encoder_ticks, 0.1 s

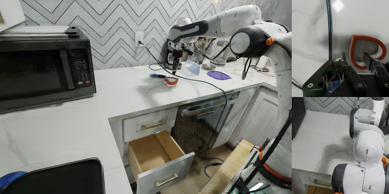R joints -12 35 -5 -72 3 108 -50, 704 -195 87, -1 -1 -100, -53 85 0, 44. Camera 87 610 477, 63 -56 -54, -63 -78 6
1908,2452,1995,1226,2082,3280,1479,44

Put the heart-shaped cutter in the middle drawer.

1906,2454,1998,1230,2083,3278,1476,44
